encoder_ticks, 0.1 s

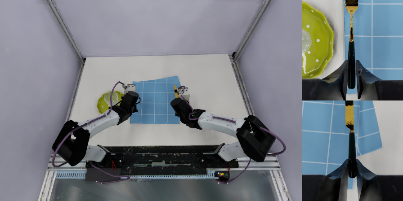R joints 47 81 40 -4 36 28, 289 -115 86, 81 3 -58, 5 -100 3, 14. L joints -34 79 39 -7 -25 -23, 311 167 81, 75 -1 -66, -1 -100 0, 13. Camera -162 26 955, 50 3 -87, 0 -100 -3
2584,2970,2500,2000,2455,2371,14,1665,2943,2494,1973,1765,1790,13

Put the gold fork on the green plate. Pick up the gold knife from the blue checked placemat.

2563,2979,2511,2067,2305,2230,0,1799,2812,2430,1949,1985,2001,0
